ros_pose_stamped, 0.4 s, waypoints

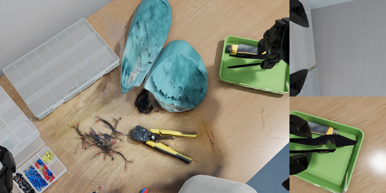R 334 -619 70, 14 -10 -99, -81 56 -17, 35. L 595 228 231, 96 -14 -26, -14 -99 0, 92. Camera 153 45 1126, 29 -25 -92, -65 -76 0
right_pose: {position: {x: 0.3335, y: -0.6192, z: 0.0702}, orientation: {x: -0.461, y: 0.883, z: -0.075, w: 0.037}}
right_gripper: {position: 0.0351}
left_pose: {position: {x: 0.5950, y: 0.2282, z: 0.2306}, orientation: {x: 0.791, y: -0.058, z: 0.607, w: 0.044}}
left_gripper: {position: 0.0924}

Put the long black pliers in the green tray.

right_pose: {position: {x: 0.3361, y: -0.6211, z: 0.0599}, orientation: {x: -0.460, y: 0.884, z: -0.078, w: 0.040}}
right_gripper: {position: 0.0000}
